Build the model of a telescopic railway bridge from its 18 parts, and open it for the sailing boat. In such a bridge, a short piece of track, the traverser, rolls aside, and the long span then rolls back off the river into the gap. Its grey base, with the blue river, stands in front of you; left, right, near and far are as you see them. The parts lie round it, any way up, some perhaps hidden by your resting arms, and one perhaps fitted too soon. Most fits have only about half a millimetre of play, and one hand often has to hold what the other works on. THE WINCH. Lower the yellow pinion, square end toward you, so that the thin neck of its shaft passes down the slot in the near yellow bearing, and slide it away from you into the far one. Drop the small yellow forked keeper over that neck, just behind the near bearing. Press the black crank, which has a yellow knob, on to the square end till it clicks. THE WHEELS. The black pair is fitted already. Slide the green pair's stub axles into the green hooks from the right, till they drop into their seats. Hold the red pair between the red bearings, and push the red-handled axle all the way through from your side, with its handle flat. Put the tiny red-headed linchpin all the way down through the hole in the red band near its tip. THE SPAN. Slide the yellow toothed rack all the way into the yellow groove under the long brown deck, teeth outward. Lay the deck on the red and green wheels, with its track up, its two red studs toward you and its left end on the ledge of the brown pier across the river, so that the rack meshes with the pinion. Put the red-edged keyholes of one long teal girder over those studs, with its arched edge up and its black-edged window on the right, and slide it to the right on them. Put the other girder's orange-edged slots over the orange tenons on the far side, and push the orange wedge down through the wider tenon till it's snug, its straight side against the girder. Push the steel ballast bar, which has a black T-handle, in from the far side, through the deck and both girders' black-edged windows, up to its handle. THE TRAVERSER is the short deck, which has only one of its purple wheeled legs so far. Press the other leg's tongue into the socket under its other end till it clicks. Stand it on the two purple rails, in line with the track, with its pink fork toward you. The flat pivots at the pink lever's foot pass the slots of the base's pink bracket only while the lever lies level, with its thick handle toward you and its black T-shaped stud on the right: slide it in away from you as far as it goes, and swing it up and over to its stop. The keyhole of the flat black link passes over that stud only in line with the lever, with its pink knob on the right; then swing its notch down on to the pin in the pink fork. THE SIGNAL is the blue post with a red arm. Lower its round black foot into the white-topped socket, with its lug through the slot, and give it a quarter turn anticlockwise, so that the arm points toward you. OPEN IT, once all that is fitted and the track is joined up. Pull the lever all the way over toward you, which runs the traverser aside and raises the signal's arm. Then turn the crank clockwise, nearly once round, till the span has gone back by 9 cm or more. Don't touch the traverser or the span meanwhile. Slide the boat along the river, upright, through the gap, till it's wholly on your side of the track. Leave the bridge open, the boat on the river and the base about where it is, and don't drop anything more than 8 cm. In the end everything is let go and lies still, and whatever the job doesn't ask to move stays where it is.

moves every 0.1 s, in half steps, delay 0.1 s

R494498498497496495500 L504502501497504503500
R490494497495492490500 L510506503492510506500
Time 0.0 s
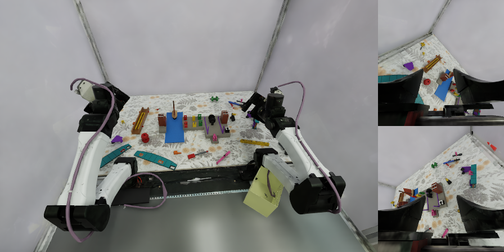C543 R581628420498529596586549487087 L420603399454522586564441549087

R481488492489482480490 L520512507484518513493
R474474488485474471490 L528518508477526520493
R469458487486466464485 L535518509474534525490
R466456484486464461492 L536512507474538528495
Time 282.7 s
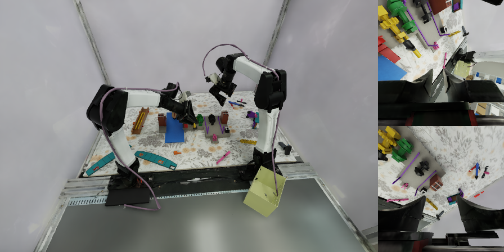C543 R557634450489594531564483575086 L513643411580558516559431458031

R549422542542542534500 L569486530557538499500
R549420542544542535500 L570486532556538496506
R550418543544540535500 L572484533556536496506
R547418543544538535500 L573484531556536496507
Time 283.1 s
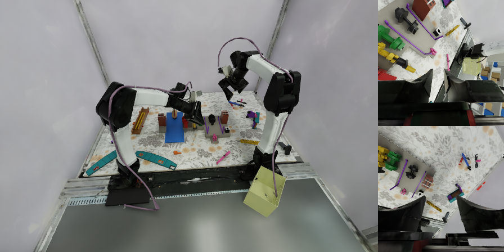C543 R568627453487588546581483556086 L523645412582556511548442434036

R547418543544536532500 L575484530556536496500
R531430537539528525500 L577484530556536493505
R518438534534520521500 L579486531556536493500
R499450528528510516500 L582490528555536492505
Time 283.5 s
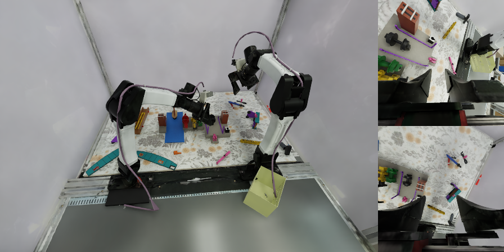C543 R577621456489581557592486538086 L533646413584554507534458416041

R491458526524502512500 L586490526556536490500
R486462522522498508500 L588492523556538490500
R489464519520498507500 L592492521554538489500
R490464518520498507500 L597496520552538489500
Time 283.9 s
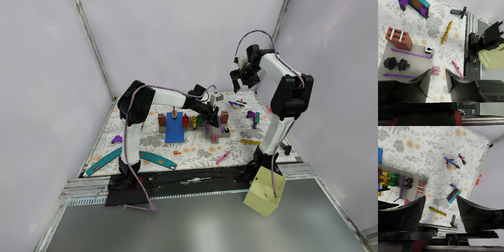C543 R577620457487580559593488536086 L544649413585552501516477404044

R490464518520498507500 L600502515550538488500
R491464516519498506500 L576498513539528489500
R494470516516498503500 L576506507533526489500
R497482513510500501500 L577510503528526489500
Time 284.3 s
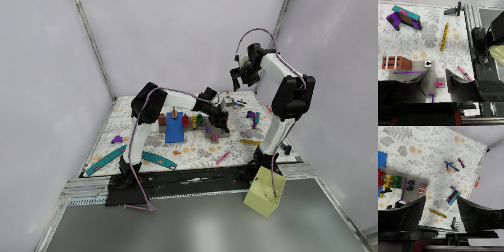C543 R576616458485575564593488536086 L556653412585552495499493400044

R498496509 L591514502528528489500
R500502503 L588528496519526490500
R502506501 L578532486512524492500
R503506500 L567526484507522492500
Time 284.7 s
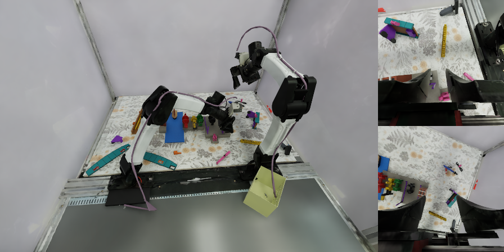C543 R576615459485573566593487535086 L567660412585552490488501401044

R501506498 L550510490505516491500
R501506498 L542502494502512491500
R501506498 L535502490498508493500
R503506500 L535502490497508495500
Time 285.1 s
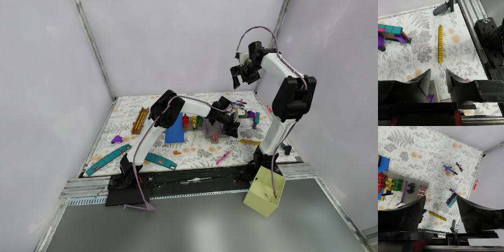C543 R576615459485573566593487535086 L573664410585551486482503402044

R503506500 L531506492495506496500
R503506500 L528504492495506496500
R501506498 L523502488494506498500
R501506498 L522500490494504498500
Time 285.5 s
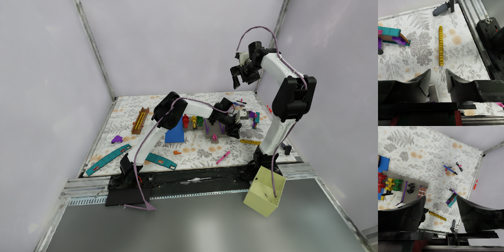C543 R576615459485573566593487535086 L575667410585551484481502402044

R501504498 L523500491494504498500
R501506498 L523500491495502496500
R501504498 L519500493495502496500
R501504498 L514498493494502498500
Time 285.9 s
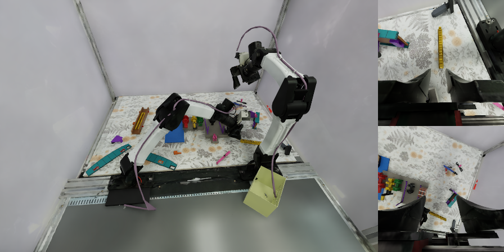C543 R576615459485573566593487535086 L577668409584551483479502402044

R501506498 L512492495
R501504498 L513490498
L511490496
L510490498
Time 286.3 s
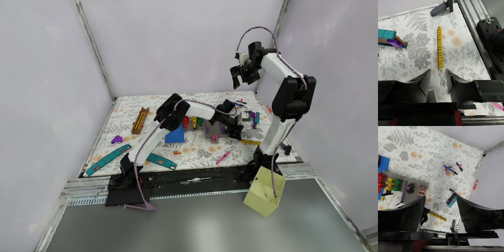C543 R576616459485573566593488535086 L578668409584551483479502402044

L508492497
L504496495
L503498497
hold
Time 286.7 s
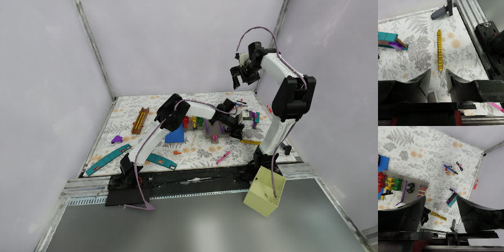C543 R576616459485574566593488535086 L579667409585549482479500402044

hold
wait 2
L504504495
L508506494502498501500
L525516490
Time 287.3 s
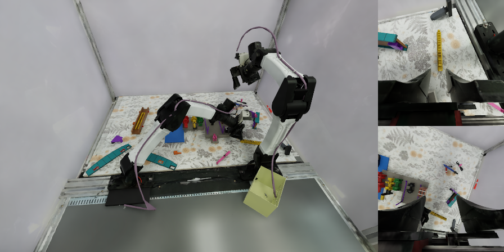C543 R576616459485574566593488535086 L579667408585549481479500402044

L538522490
L546526495
L543528500503494500500
L534524506503492503500
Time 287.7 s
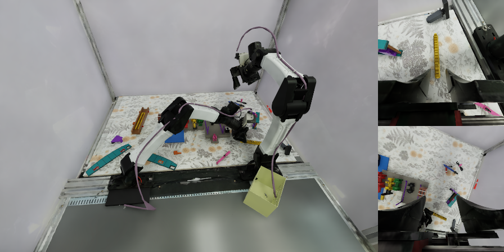C543 R576616459485574566593488535086 L586671405585549479476499403044

L523516510504492501500
L518510513504492501500
L514508512504492501500
L515508513504492501500
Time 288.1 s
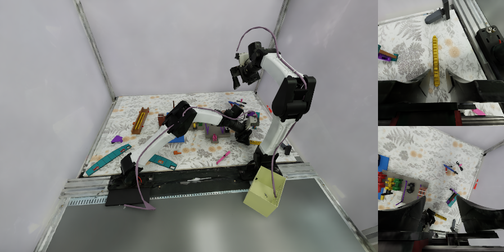C543 R576616459485574566593488535086 L590673404585549480477499403044

L515510510503492503500
L515512507503494503500
L513514506503494503500
L508512509503494503500
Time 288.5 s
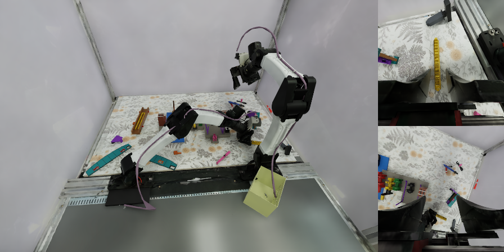C543 R576616459485574566593488535086 L592674404585548480477500403044

L502510513503494503500
L500506513503492503500
L500502513503492503500
L500500513503494503500
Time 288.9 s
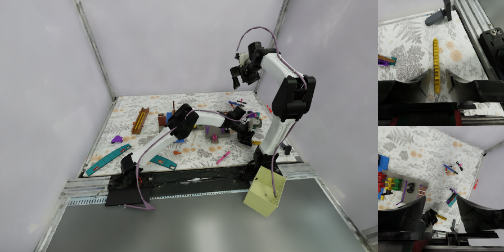C543 R576616459485574566593488535086 L593675404585549480478499403044

L500500513504494501500
L499500510504496501500
L498502509
L498502506
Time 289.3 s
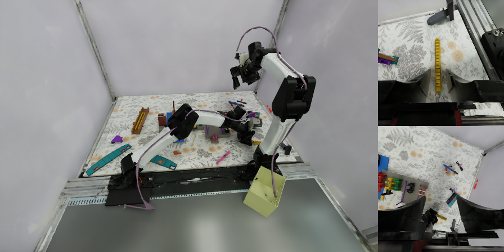C543 R576616459485574566593488535086 L593675405585549483480500402044

hold
hold
hold
L500500497500500500460
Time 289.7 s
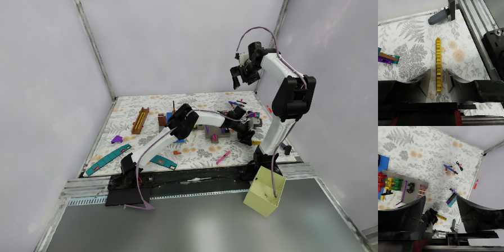C543 R576616459485574566593488535086 L593675405585550483480501402044

L498500499500500500460
L498500499500500500467
L498500499500500500484
L498500499500500500484
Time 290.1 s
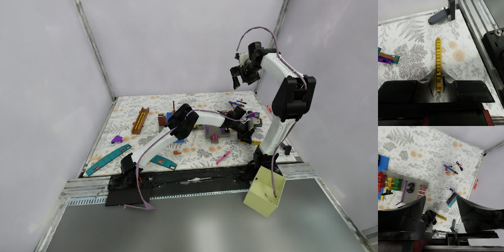C543 R576616459485574566593488535086 L593675405585550483480501402017

L498500499500500500484
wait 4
L498492499
L498484499
L493464502494498500490
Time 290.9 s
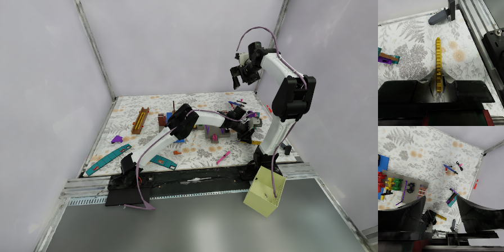C543 R576616459485574566593488535086 L593675405585549483480501402017

L488446505491498498490
L471422509480494493490
L455400509469492487490
L463398513472494484490
L464382524474492475490
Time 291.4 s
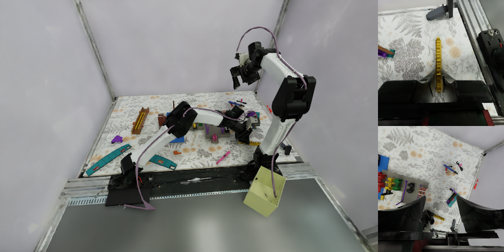C543 R576616459485574566593488535086 L586673404584550481484489402017

L464372524475490468490
L458380512475492468490
L453372515473492464490
L453366521474490459490
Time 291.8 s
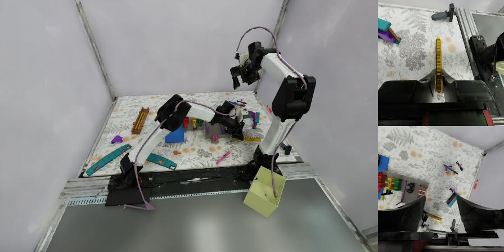C543 R576616459485574566593488535086 L578666406589543481491476403017

L457378519476492464490
L449382519475490465490
L441392520469490468490
L451410514474492472490
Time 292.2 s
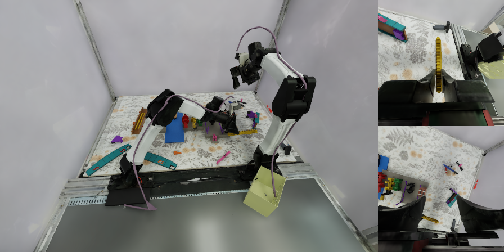C543 R576616459485574566593488535086 L569658407594531482495463407017

R494502498502502507500 L445404527471490472490
R491504495502502513500 L447400525471490470490
R480508486506506526495 L436404516464490472490
R473504479511510539495 L432404518460490473490
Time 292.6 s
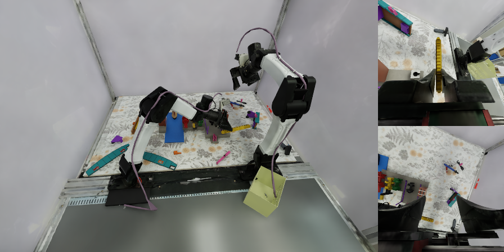C543 R576619458484575564593490535085 L559653410597522486500446416017

R464492474517512551493 L434404522458488472490
R457476479521512558493 L434406522458488475490
R451470484523510562493 L433412519457488476490
R448476484522508564493 L433416519456488478490
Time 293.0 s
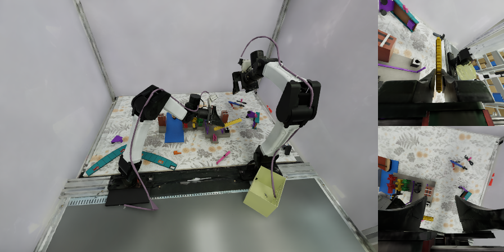C543 R573622452475569568596509527075 L548648413599513492504428431017

R448480481521504565493 L432416521457488479490
R448478481521502565493 L431420519457486479490
R449472480519500567493 L428422517459486480490
R447468478518498565493 L425424517459484480490
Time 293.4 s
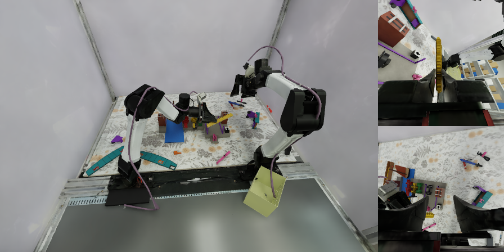C543 R568626448461558572592533522066 L537643416600507500506413452017

R447468476518494565493 L423426516460484479490
R447468473516492564493 L422428517460484479490
R446470467513488564493 L425430517463484479490
R449466464512486563493 L428432517466486479490
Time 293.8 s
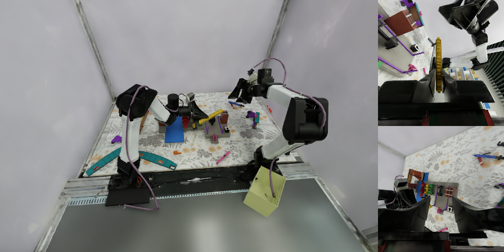C543 R562628443448544573579557522057 L525638418600503509505403475017

R449468459510482562493 L444438513477490480490
R450468454508478562493 L457444510486494483490
R448470450505474559493 L476454506495498488490
R449472449503472558493 L487460502501500490490
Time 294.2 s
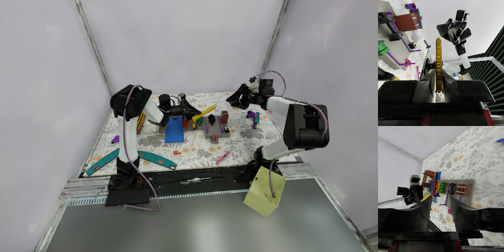C543 R557629437435529570560577523048 L518635420599499515500401489017

R448474444500468555493 L493464502505500491490
R446476440498464551493 L495466503508500494490
R445476442495462549493 L495468503508500494490
R443482443491460545493 L495470503510500495490
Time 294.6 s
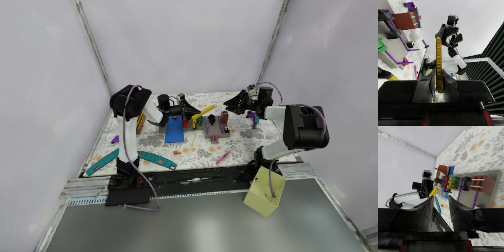C543 R551630431423515562537590524038 L517634420599498515499400491017

R441486446485460542493 L496472505510500495490
R439486448486460538493 L496480507507500495490
R453482457491466529495 L498488506
R459480465493472523500 L500492506
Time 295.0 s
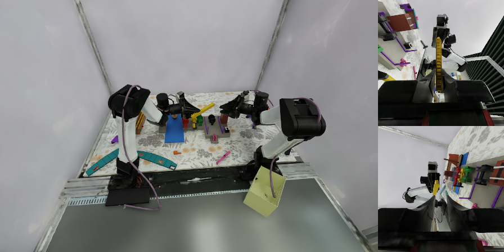C543 R543632426413507548516597516029 L516631420599495515497401488017

R467478471497476519500 L503496505
R467484474497478516500 L503498505
R470492477494480513500 L503500505
R474492478497484510500 L503502503
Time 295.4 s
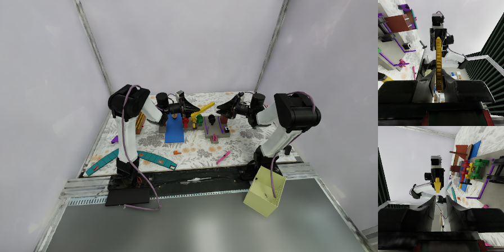C543 R539631424409501541507599513029 L516629420599494514496401486017

R476490482499488507500 L502506501
R478490486503490505500 L502506501
R479492490503492503500 L502506501
R484494494503494503500 L502506501
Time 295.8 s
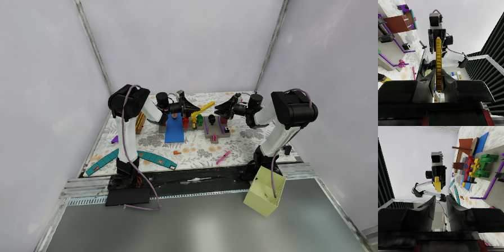C543 R536631423407500538504599512029 L516629420599494514496401486017

R490492494 L502506501
R493490496 L500506500
R493490496 L500506500
R493490496 L500506500
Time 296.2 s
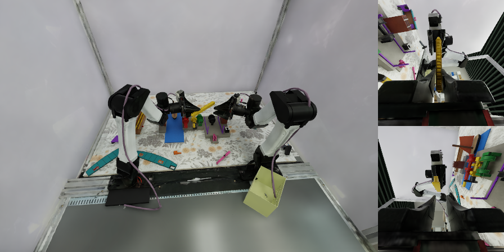C543 R536631423407500537504599511029 L517629420599494514496401486017

R493492496 L500506500
R494492498 L500506500
R498494499 L500504500
R500494500
